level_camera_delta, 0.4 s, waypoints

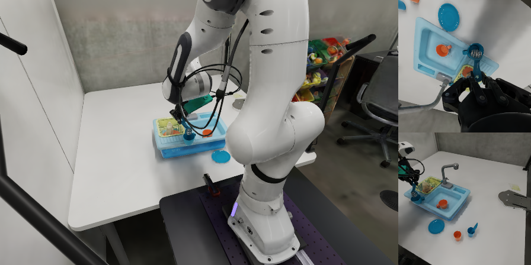R -82 583 884, -12 97 19, -72 4 -69, 27. Camera 796, 0 59 80, 100 0 0

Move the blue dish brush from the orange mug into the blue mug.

R497528503500500500474
